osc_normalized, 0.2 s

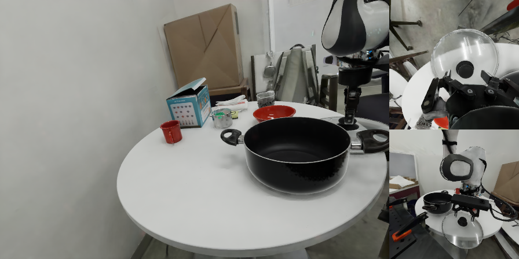R 381 -221 58, 0 -1 -100, -30 95 -1, 89. Camera 192 459 367, 78 -48 -40, -59 -78 -21

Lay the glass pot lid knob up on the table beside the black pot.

[-0.001, -0.001, 0.214, 0.000, 0.000, 0.000, -1.00]
